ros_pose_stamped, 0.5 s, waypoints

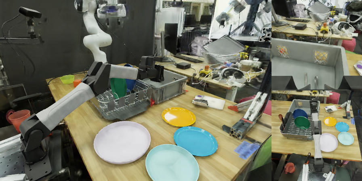R 734 137 129, 95 21 -24, 21 -98 0, 29. Camera 75 -520 487, 52 74 -42, 81 -58 -4
pose: {position: {x: 0.7344, y: 0.1368, z: 0.1290}, orientation: {x: -0.784, y: -0.085, z: -0.612, w: 0.066}}
gripper: {position: 0.0291}

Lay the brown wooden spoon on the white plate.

pose: {position: {x: 0.6631, y: 0.1561, z: 0.2681}, orientation: {x: -0.773, y: -0.095, z: -0.623, w: 0.073}}
gripper: {position: 0.0296}
